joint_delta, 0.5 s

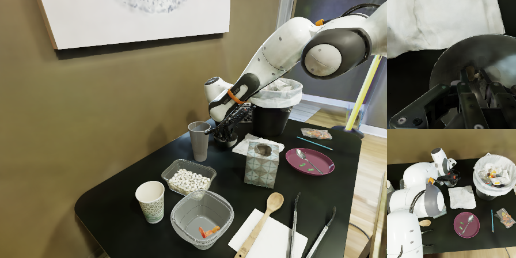R joints 4 63 -14 -74 -7 132 10, 705 -135 28, -9 -30 -95, 14 94 -31, 20. Camera 214 600 562, 63 -62 -47, -72 -70 -4

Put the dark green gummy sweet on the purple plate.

R450488547482549531440501
